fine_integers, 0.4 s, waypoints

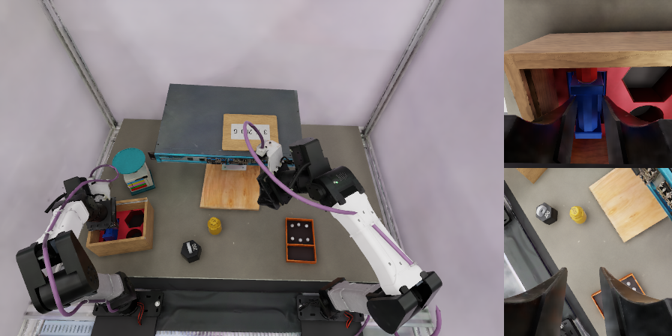R 235 -91 295, 31 69 -65, 83 -53 -17, 40. L 234 418 57, 36 5 -93, 17 -98 1, 32. Camera -140 -46 964, 57 -1 -82, 2 -100 3
23545,-9102,29507,-22001,-10932,-8707,3973,23351,41808,5665,-30555,-2725,-5775,3161

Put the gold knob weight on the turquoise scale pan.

23370,1063,16396,-20868,-16882,-7217,4560,24314,41050,14536,-29906,-3157,-7249,3109
